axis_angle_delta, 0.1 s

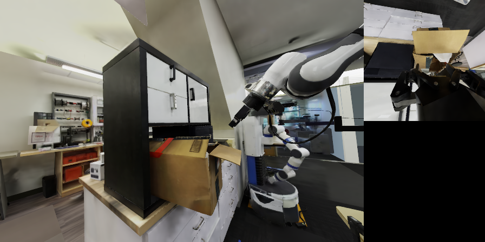R 499 -51 360, 68 4 -73, -7 100 -1, 88. Camera 380 524 370, 57 -82 5, -82 -57 -5

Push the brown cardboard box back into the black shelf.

position: -2.0 1.4 -0.7; rotation: 0.29 -0.38 0.88 2.2
